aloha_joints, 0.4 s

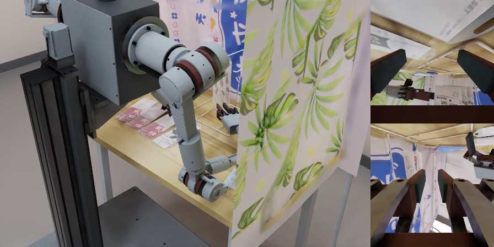R joints 105 -92 -93 -57 95 62 71, 504 -3 101, 41 91 -5, -91 42 0, 21. L joints -75 -94 108 -115 -28 68 -136, 427 125 16, 35 -66 -66, 84 54 -9, 78. Camera -716 -1126 1104, 56 62 -55, 74 -67 0
[-1.300, -1.637, 1.889, -2.004, -0.485, 1.188, -2.377, 1.00, 1.832, -1.612, -1.622, -0.997, 1.650, 1.082, 1.244, 0.26]

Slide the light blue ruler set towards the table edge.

[-1.300, -1.637, 1.889, -2.004, -0.485, 1.188, -2.377, 1.00, 1.815, -1.595, -1.615, -1.023, 1.653, 1.096, 1.253, 0.28]
